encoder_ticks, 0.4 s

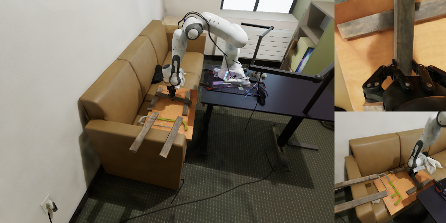R joints 15 66 -3 -114 15 168 4, 434 59 85, -20 -4 -98, 13 99 -7, 48. Camera 151 1418 1197, 18 -71 -68, -97 -25 0
2213,2799,2012,756,2219,3960,2091,48

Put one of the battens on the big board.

2213,2795,2011,754,2227,3961,2090,33
